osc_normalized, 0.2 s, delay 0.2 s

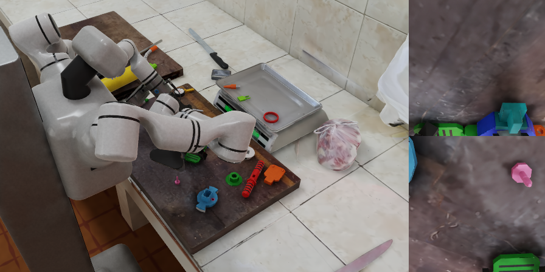R 292 -47 58, 41 22 -88, -48 88 -1, 58. L 355 41 75, 37 -60 -71, 85 52 0, 28. Camera -221 -833 1010, 42 60 -68, 82 -58 0

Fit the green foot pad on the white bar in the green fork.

[0.024, -0.015, 0.061, -0.018, 0.036, 0.031, -0.90, 0.000, 0.000, 0.000, 0.000, 0.000, 0.000, 0.55]
